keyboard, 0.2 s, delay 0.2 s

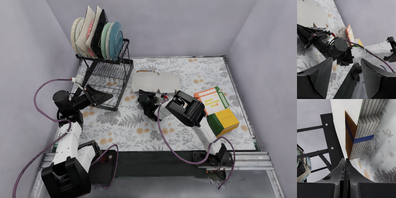R -64 806 546, -7 29 95, 0 96 -29, 1. L -199 601 384, 79 2 61, 35 -84 -42, 52. Camera 849, -2 86 52, 100 2 0

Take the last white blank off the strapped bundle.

R> d1 r13 w2 x1
